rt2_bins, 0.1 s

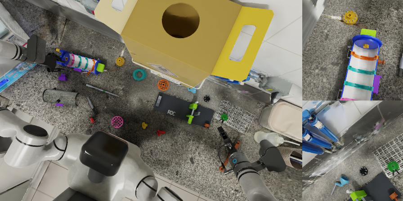R 282 -363 249, 49 18 -85, -43 -80 -42, 27. L 276 421 132, 19 -27 -94, -93 -35 -8, 31. Camera 216 -84 933, 10 4 -99, 41 -91 0

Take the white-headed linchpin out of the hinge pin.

0 133 132 125 135 135 118 148 131 126 117 131 135 116 129
